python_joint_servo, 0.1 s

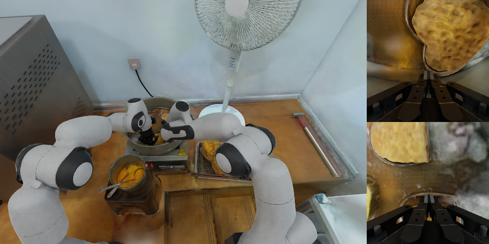R joints 19 36 14 -100 5 156 18, 640 26 263, 23 32 -92, -58 -72 -39, 2. L joints -13 25 -9 -107 -8 121 -52, 536 125 265, -23 -11 -97, -14 -98 15, 1. Camera -58 -64 1201, 63 -2 -77, -6 -100 -3
right.servo_j([0.324, 0.630, 0.236, -1.740, 0.082, 2.721, 0.307])
right.gripper.move(0.002)
left.servo_j([-0.225, 0.442, -0.151, -1.873, -0.144, 2.121, -0.910])
left.gripper.move(0.001)

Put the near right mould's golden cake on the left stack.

right.servo_j([0.325, 0.643, 0.236, -1.729, 0.076, 2.734, 0.298])
right.gripper.move(0.000)
left.servo_j([-0.225, 0.432, -0.151, -1.899, -0.142, 2.162, -0.898])
left.gripper.move(0.000)
